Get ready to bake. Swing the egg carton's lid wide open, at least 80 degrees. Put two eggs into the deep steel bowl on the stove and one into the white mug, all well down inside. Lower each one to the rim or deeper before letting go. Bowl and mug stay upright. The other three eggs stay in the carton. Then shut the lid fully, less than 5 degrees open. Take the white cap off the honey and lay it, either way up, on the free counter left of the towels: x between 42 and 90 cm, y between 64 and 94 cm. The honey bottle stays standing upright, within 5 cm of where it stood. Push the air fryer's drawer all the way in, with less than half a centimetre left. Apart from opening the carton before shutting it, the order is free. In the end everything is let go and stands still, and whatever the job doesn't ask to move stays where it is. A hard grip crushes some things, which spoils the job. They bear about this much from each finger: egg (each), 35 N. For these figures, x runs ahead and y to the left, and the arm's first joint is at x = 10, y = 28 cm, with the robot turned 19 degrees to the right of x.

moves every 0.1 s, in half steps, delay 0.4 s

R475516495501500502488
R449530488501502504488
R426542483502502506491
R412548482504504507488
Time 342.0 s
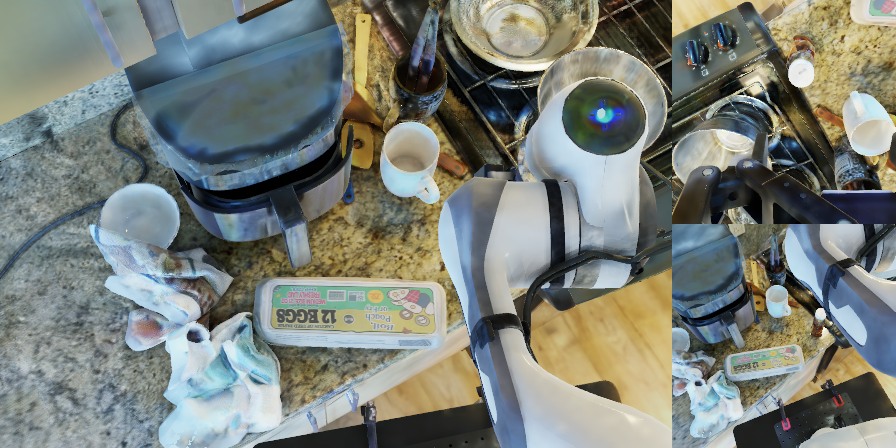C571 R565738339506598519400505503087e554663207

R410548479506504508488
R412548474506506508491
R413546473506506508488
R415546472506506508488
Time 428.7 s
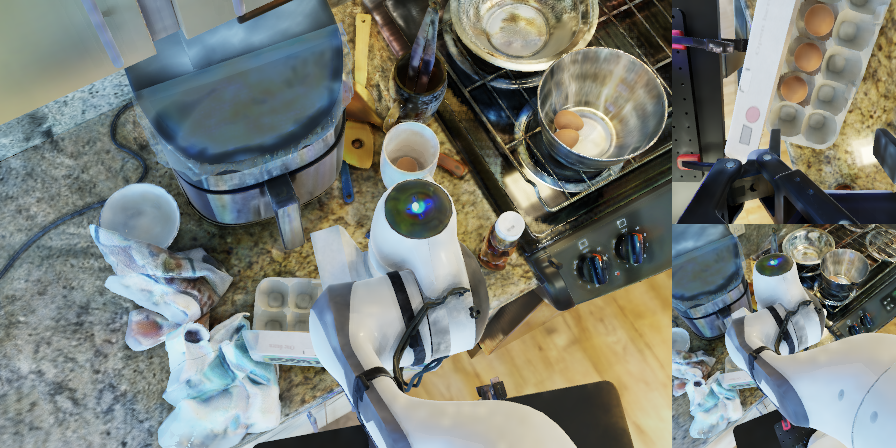C571 R524780314500600499483501598068e552662211

R490540456500516500500
R491544474500506500500
R490530490
R486526499
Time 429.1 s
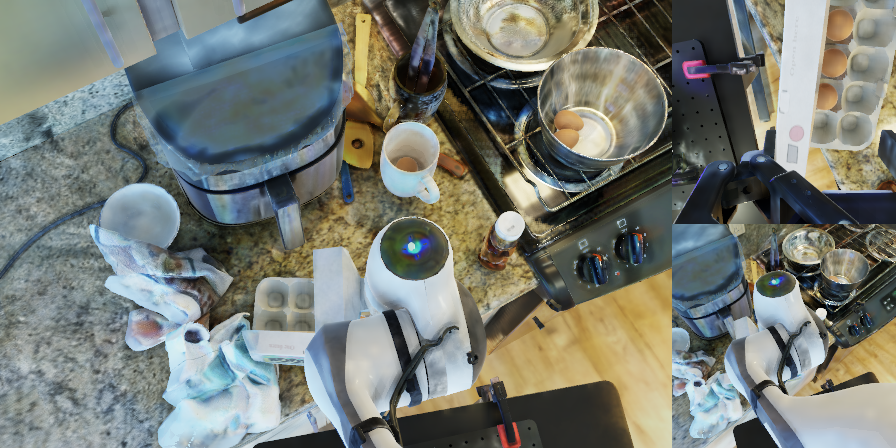C571 R523781304500600499501501600074e553666200

R482524507
R481524508
R481524508
R481520508
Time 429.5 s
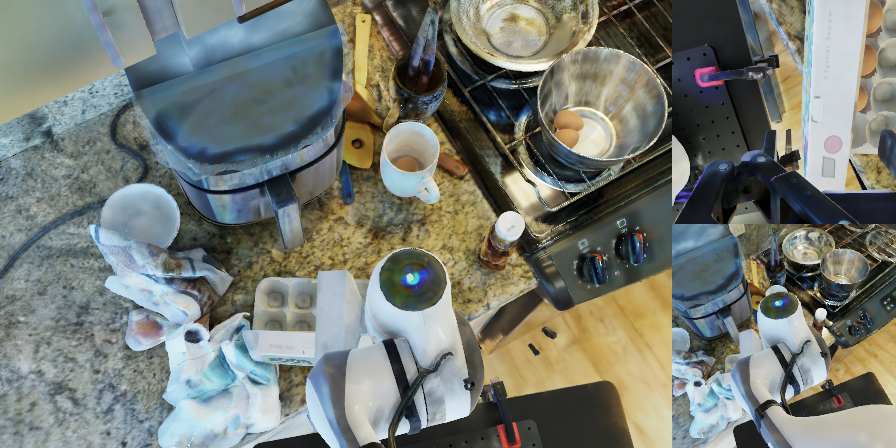C571 R524788298501600498506502600074e553667198

R481518508
R481518508
R481518508
R482514507e485488526
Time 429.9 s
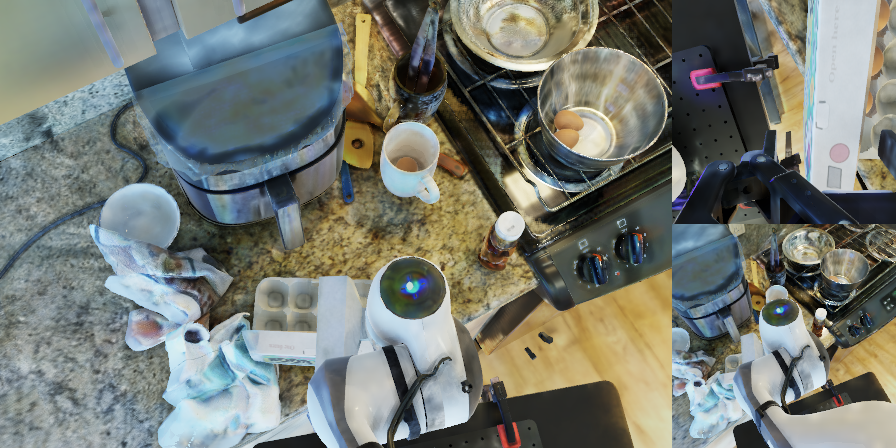C571 R524791298501600499506501600074e553666200

R483510504e488492520
R485506504
R491504505
R492502506
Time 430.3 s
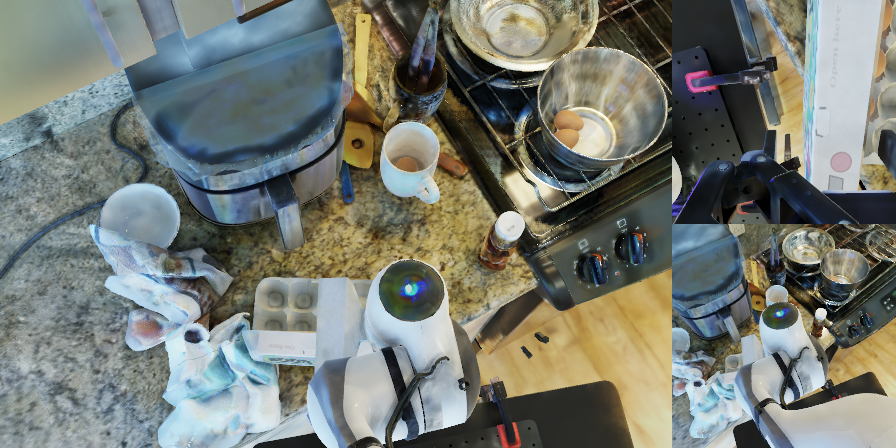C571 R524794299500600499507501600074e552665203

R494502508
R494500508
R495498509
R495496509
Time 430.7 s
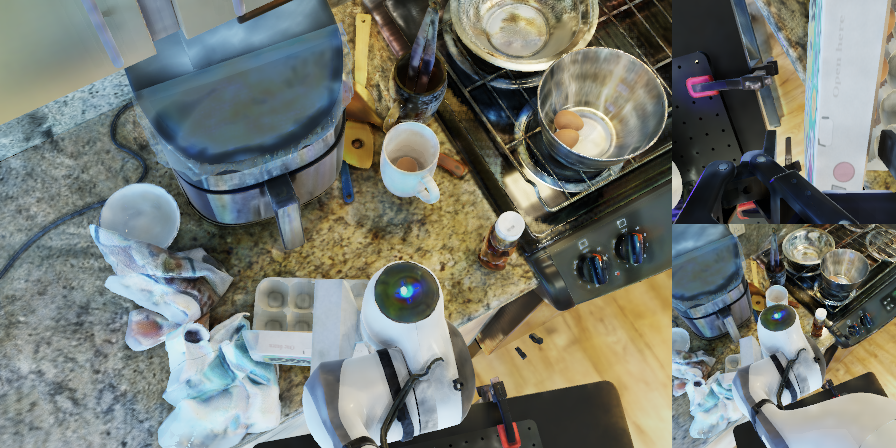C571 R523795298500600499507501600074e551665204

R494494508
R495494507
R497496503
R498498501
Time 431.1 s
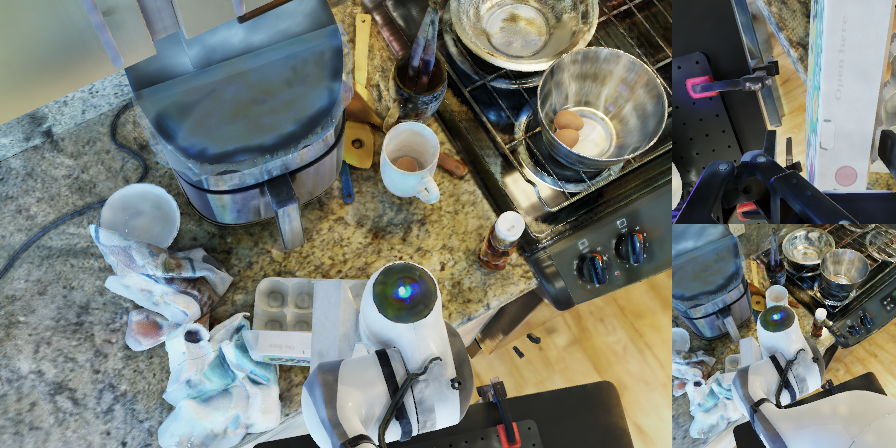C571 R523796298501600499507501600074e550664205

hold
hold
hold
hold
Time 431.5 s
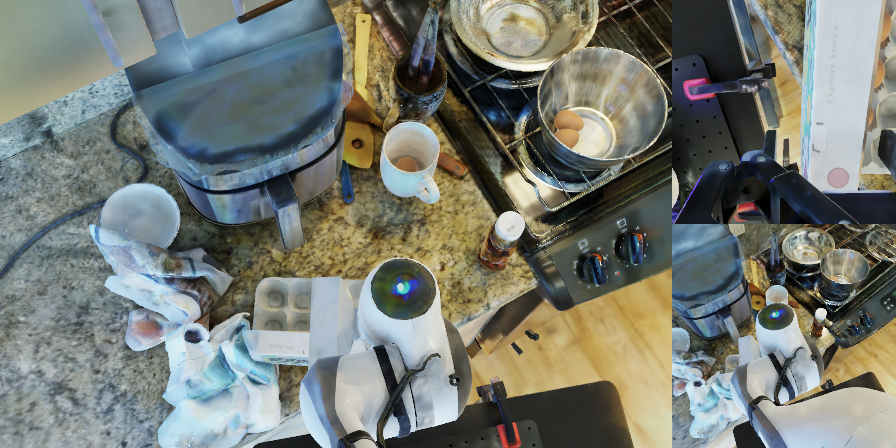C571 R522795299500600499506501600074e550664206

R502498499497500500460
R501498502496500501460
R501498502496500501460
R502498499496500501463
R500500497497500500473
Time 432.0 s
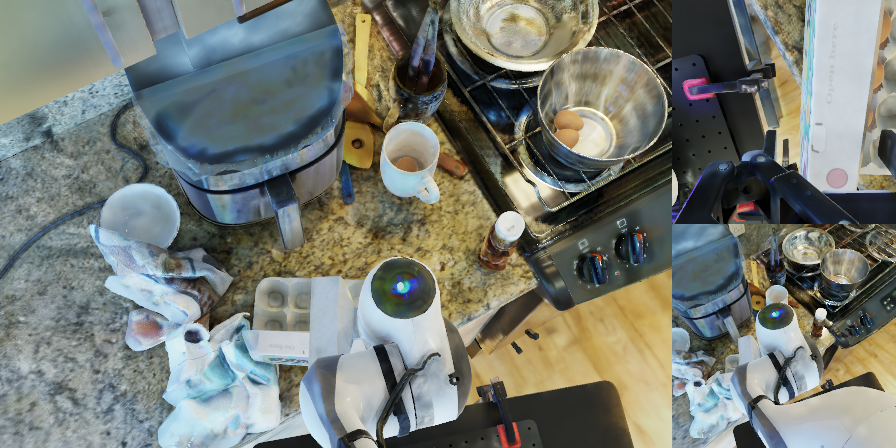C571 R522795299500600499506501600073e550664206

R499500496497500500483
R501496504484500500491
R503494513473500502491
R503494526463500502491
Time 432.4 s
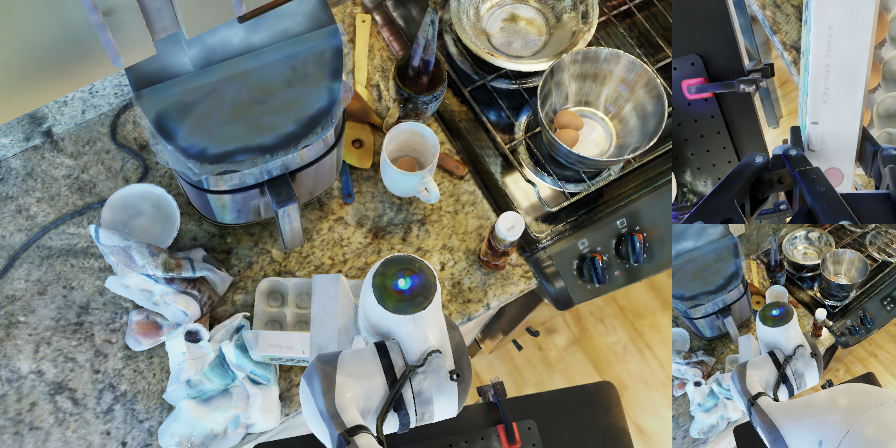C571 R522795300500600498505502600037e550663207

R505498535457500502490
R505504540454500501490
R505510540453500500490
R505514540453498500490
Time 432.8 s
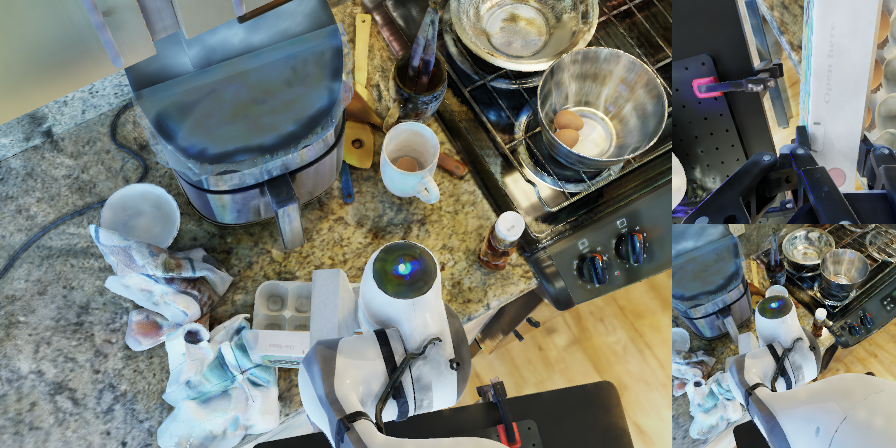C571 R522794300499600491506509599033e549662211

R506514539453498500490
R506514529466498500490
R505512522480498498490
R504514520490496498529
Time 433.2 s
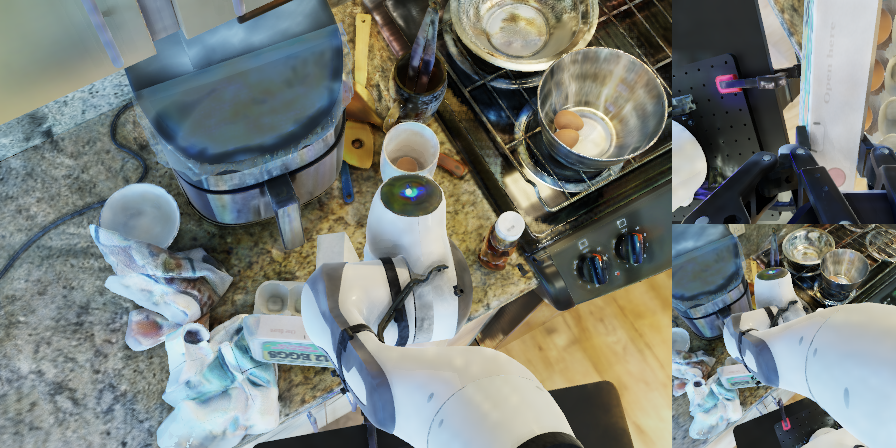C571 R522793304497596471506529595033e547659229

R501512520496496495529
R505512537513496494528
R509514552528496493518
R511518564545498492509
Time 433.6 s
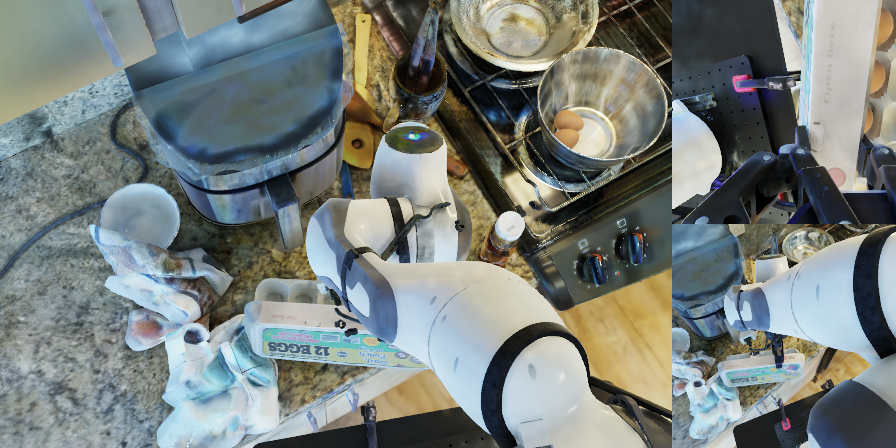C571 R522795308495589455506545589033e546659246

R511520564552498491500
R510524554555498491500
R510524544554500490500
R510528534546500490500
